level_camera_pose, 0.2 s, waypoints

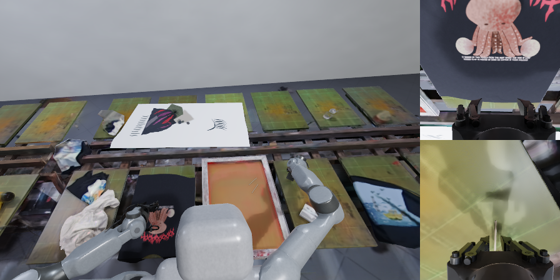R 541 1166 813, 30 85 43, -82 0 57, 21. L -356 1027 539, -4 71 71, -100 0 -5, 63. Camera 1176, -2 71 70, 100 3 0
R635792453530585543418500557021 L411757385496571571400500495063

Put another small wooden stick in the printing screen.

R635793453530585543418500557022 L411757385496571571400500495064
